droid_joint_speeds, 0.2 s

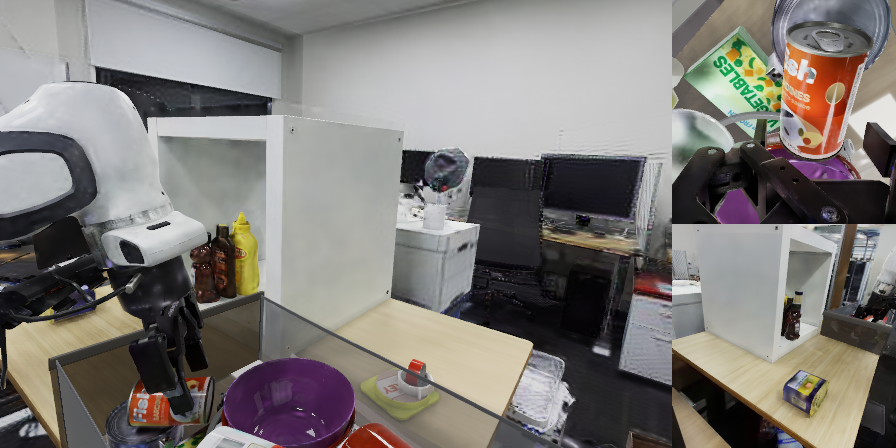R joints -22 -4 -12 -161 -22 171 34, 368 -231 85, 18 -20 -96, 73 69 0, 73. Camera 140 -591 373, 80 56 -21, 58 -81 5

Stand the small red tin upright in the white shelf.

[-0.03, 0.20, -0.02, 0.03, -0.23, 0.17, 0.20, 0.17]
